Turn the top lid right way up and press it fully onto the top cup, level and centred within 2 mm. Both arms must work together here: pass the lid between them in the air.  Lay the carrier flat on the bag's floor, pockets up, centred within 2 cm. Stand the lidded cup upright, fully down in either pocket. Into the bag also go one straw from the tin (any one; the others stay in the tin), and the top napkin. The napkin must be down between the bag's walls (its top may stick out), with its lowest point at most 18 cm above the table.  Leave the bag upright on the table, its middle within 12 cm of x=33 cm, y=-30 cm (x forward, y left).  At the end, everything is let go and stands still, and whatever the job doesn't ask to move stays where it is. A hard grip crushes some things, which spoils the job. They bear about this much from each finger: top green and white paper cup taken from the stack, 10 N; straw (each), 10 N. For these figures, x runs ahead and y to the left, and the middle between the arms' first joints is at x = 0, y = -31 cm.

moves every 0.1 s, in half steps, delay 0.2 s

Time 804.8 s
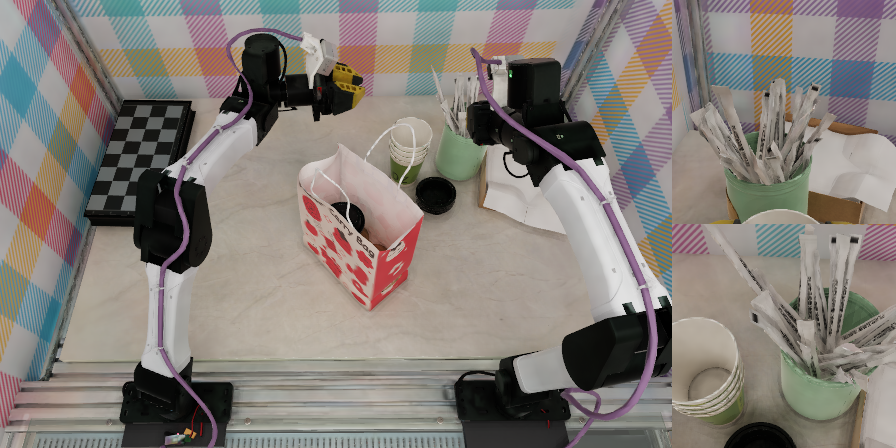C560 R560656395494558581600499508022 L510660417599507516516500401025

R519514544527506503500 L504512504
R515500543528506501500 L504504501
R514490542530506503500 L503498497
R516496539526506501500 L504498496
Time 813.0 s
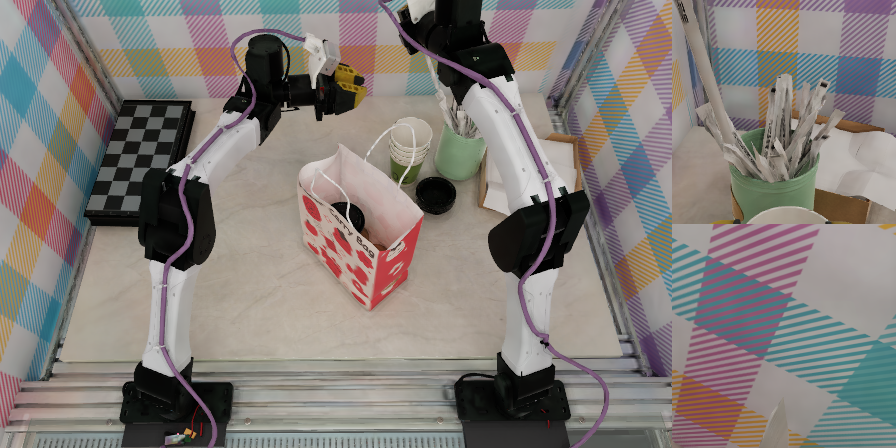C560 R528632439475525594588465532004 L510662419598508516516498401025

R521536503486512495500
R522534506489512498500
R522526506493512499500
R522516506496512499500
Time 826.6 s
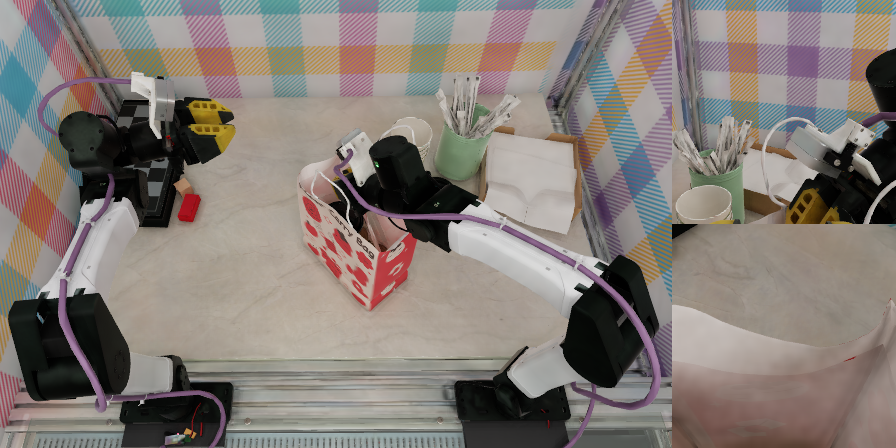C560 R498674377444552565574497567015 L459635372597494522522498402026

R554456425451498461500
R570502407439498451500
R572542408439498451500
R565558419447498455500
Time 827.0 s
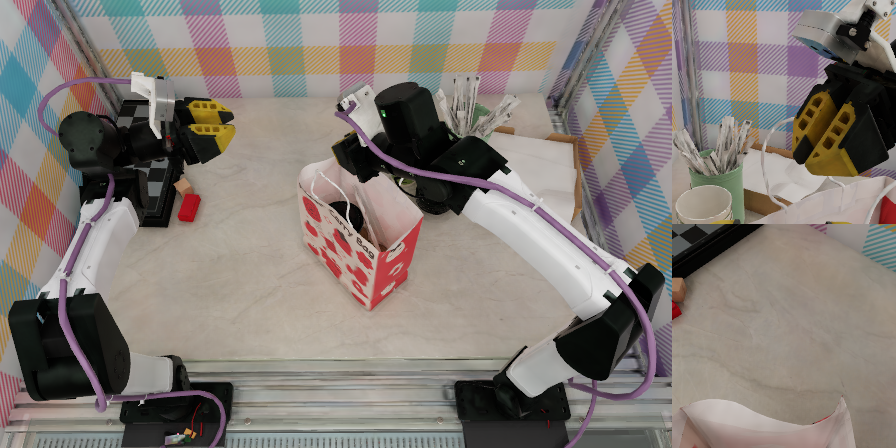C560 R501650374446558561574498567015 L459635372597494522522498402026

R554558428456498463500
R544546440463498469500
R536532451470498476500
R532524456475500480500
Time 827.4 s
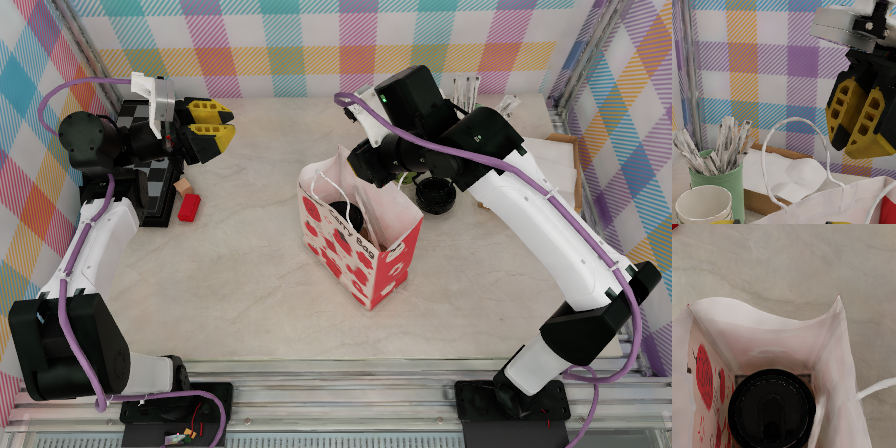C560 R507652367456575550574498568015 L459635372597494522522498402026

R529522459476500481500
R528520460478498483500
R526520465479500484500
R522522466481500485500
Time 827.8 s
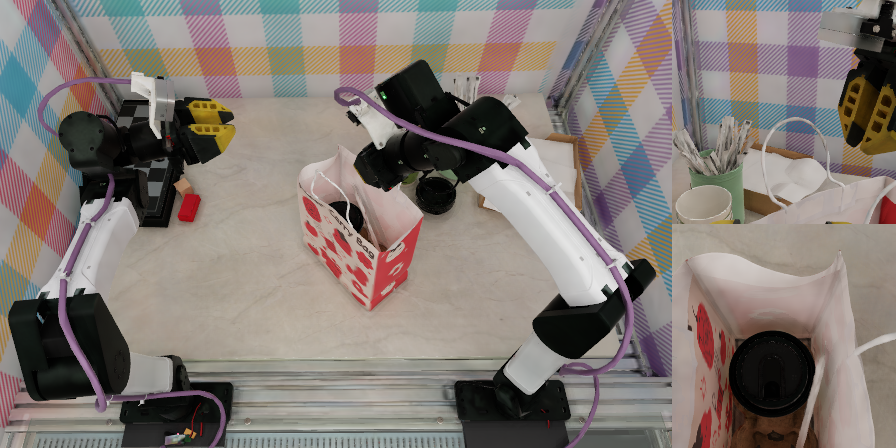C560 R509652364460579545574499568015 L459635372597494522522498402026

R518524471484498488500
R517524475485500489500
R514524478487500491500
R511522475487498491500
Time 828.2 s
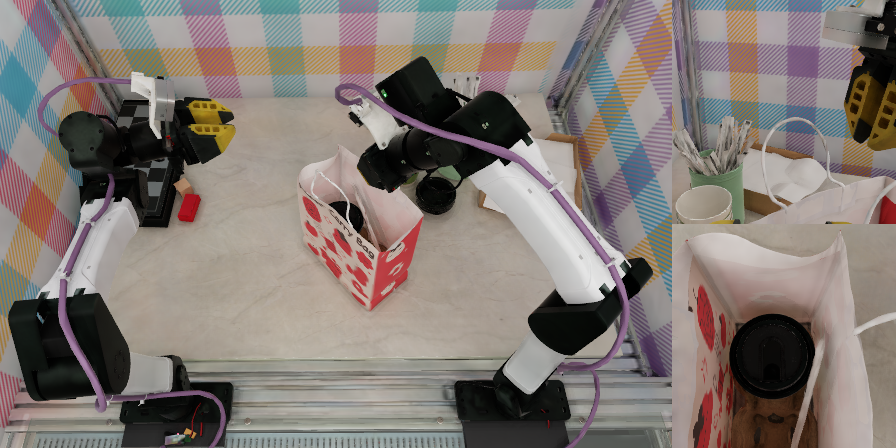C560 R510652363461581543573499568015 L459635372597494522522498402026

R513522477487500491500
R512520481488500492500
R508516485491500495500
R504510493494500497500
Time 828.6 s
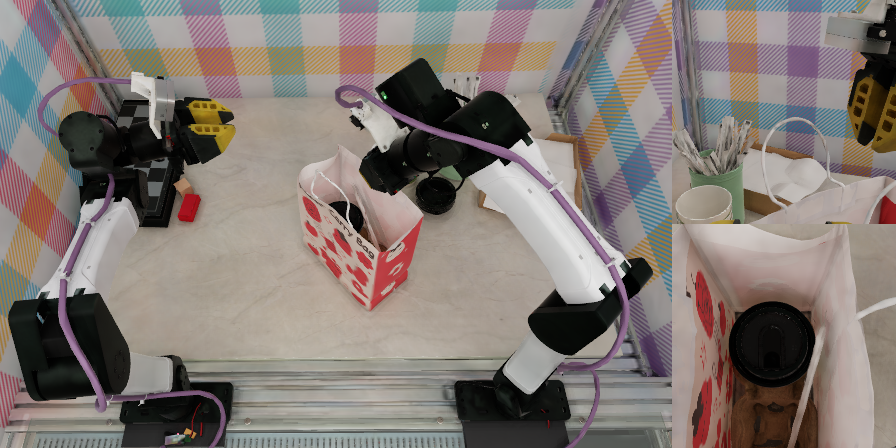C560 R511653361463584541573499568015 L459635372597494522522498402026

R501508496
R500506497
R499504499
R500504500
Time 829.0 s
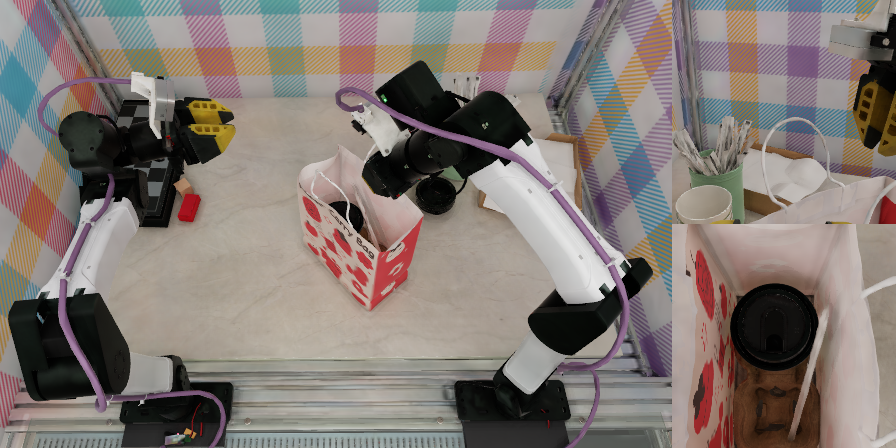C560 R512654360464585539573500568015 L459635372597494522522498402026

hold
hold
hold
hold
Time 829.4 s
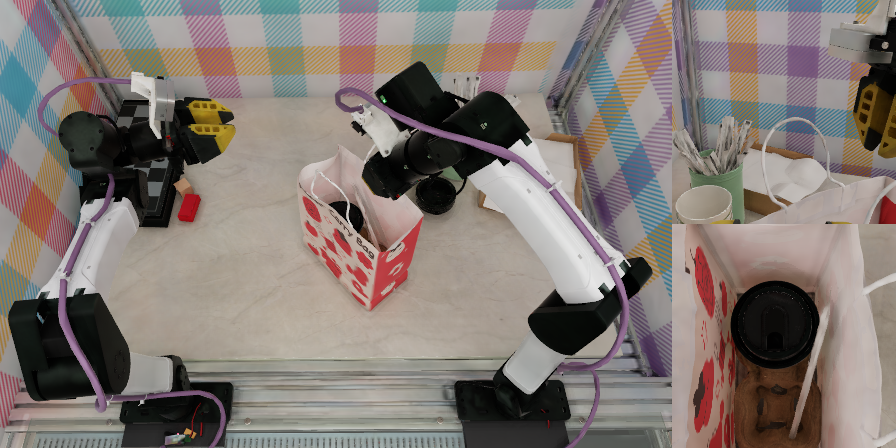C560 R512655360465585538573500568015 L459635372597494522522498402026

hold
R526476510516502506500
R553454518532504513500
R576434517543502515500
R587408517555502517500
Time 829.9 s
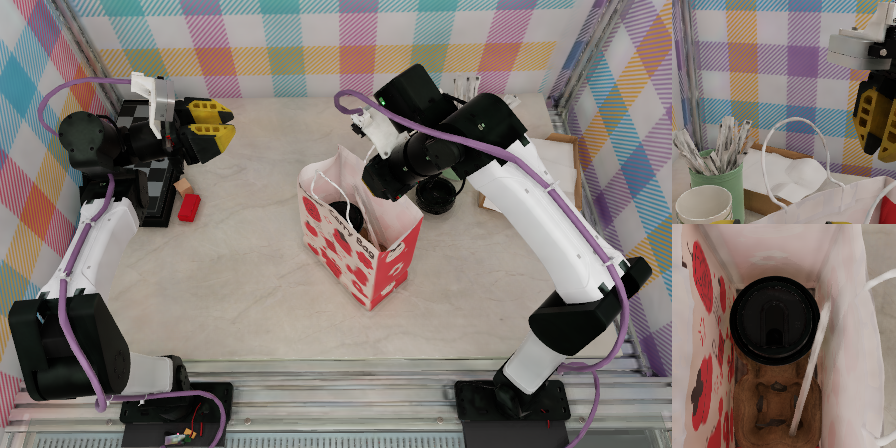C560 R514657360466586538574499567015 L459635372597494522522498402026

R579406514556498515500
R576432509548496506509
R577454504542494498509
R579466499538494494505
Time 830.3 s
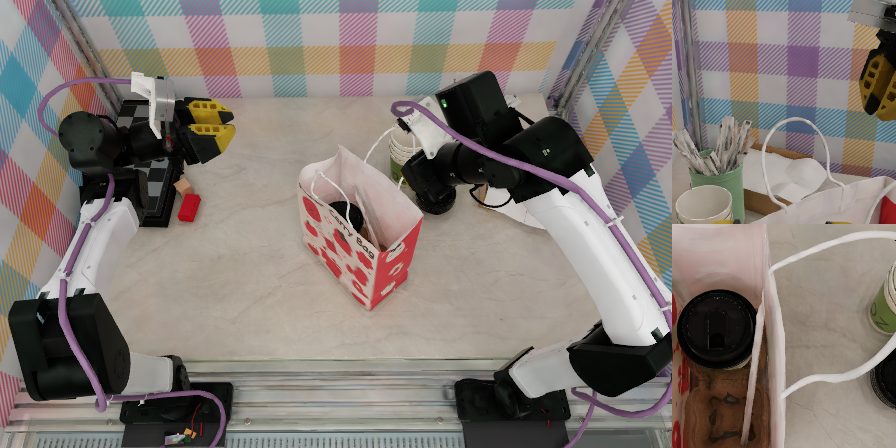C560 R529649361463574556577491563019 L459635372597494522522498402026

R556464497532494494500
R558466490531492493508
R562474485529492489508
R578486479528494484500
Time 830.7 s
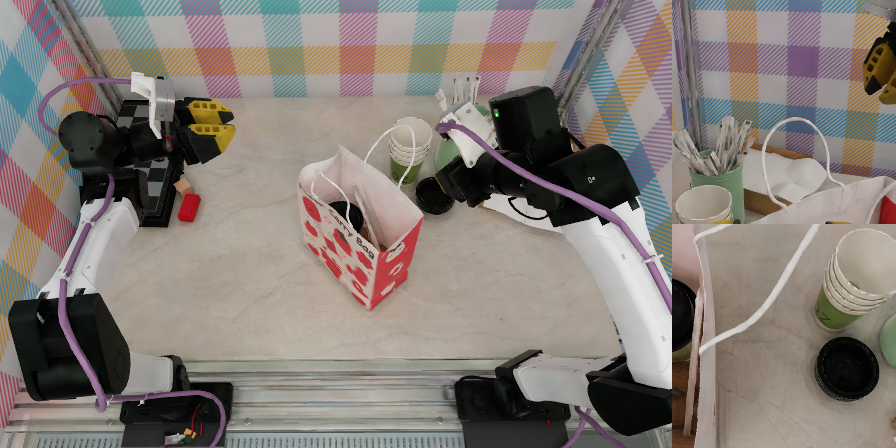C560 R541648359466570563577482562027 L459635372597494522522498402026

R557480481526492486500
R554482482526490486507
R560490481523490483507
R575498479523494480500
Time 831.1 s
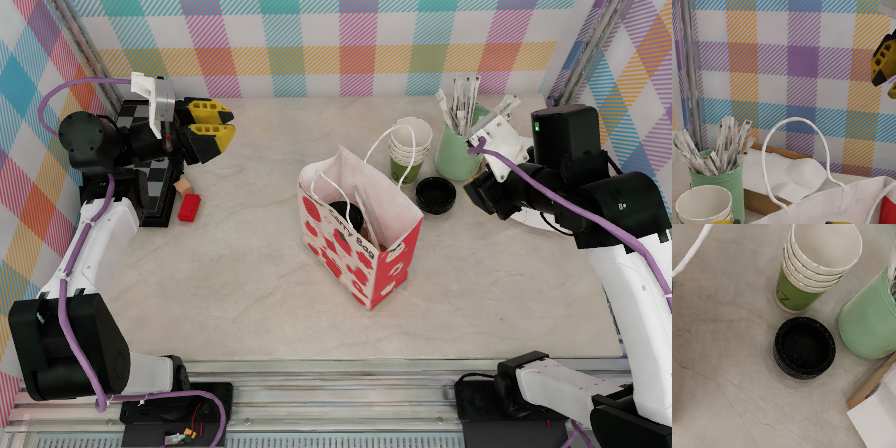C560 R552650356471568567576473560034 L459635372597494522522498402026

R554488482523490483500
R547496483523486483505
R550506486523484480505
R563518487522488479500
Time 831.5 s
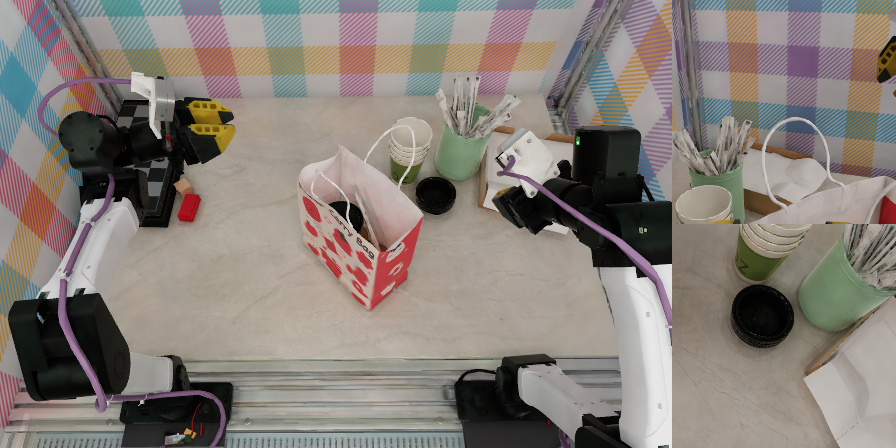C560 R564653353478567571575465557039 L459635372597494522522498402026

R541502491523484480500
R534504498523480480500
R537514504524480479500
R550530504523484478500
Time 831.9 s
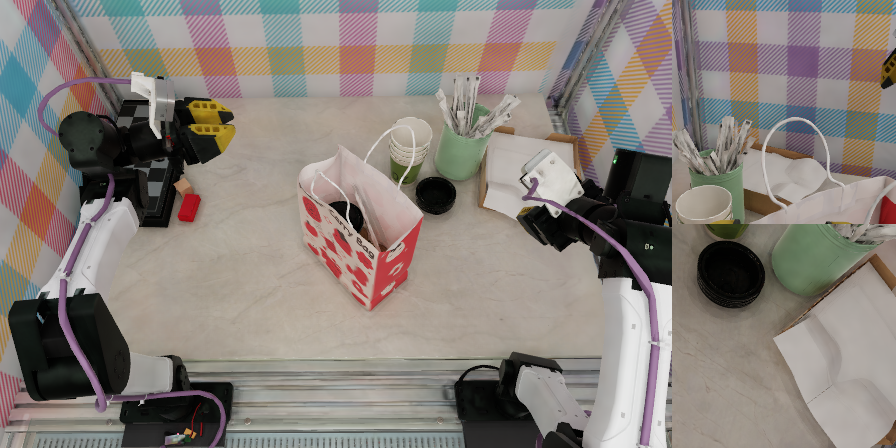C560 R574659350483567572572459556041 L459635372597494522522498402026

R533514505523484480500
R529512510524480479500
R535516512526482477500
R546530512521484476500
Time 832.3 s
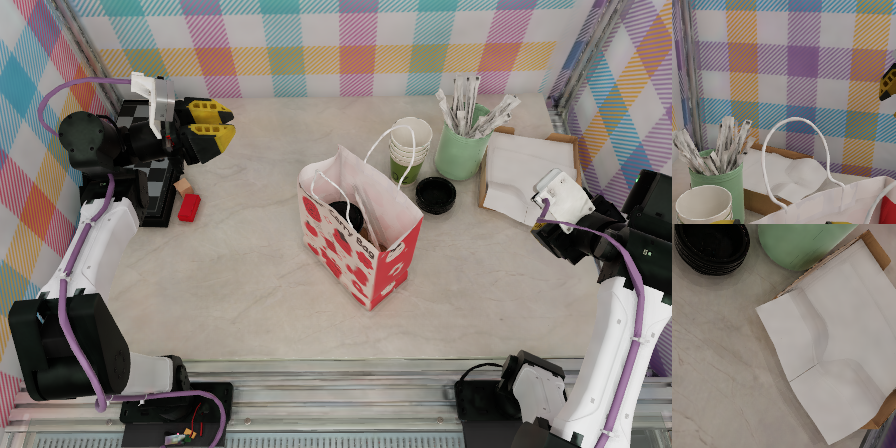C560 R582668350485566573569454556041 L459635372597494522522498402026

R535518512520484478500
R528508514520484478500
R525506514520486481500
R525510511519488482500
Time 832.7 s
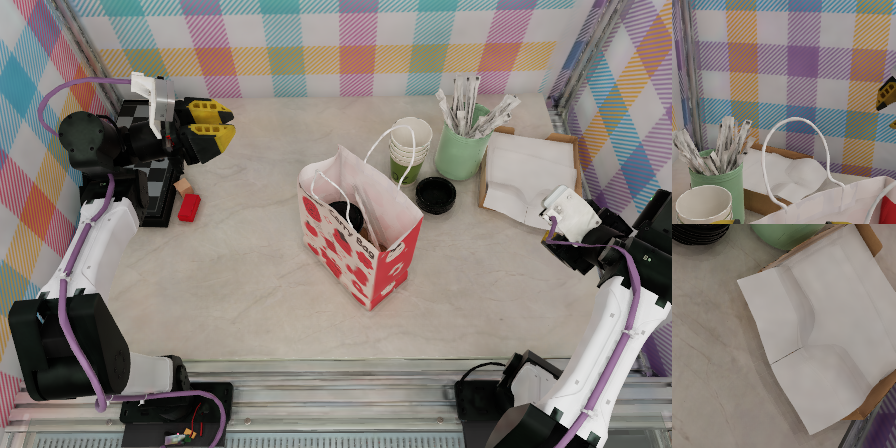C560 R589676350488565575565448555041 L459635372597494522522498402026

R522506512518490484500
R516498512516490485500
R515494511515490486500
R513494509512492487500
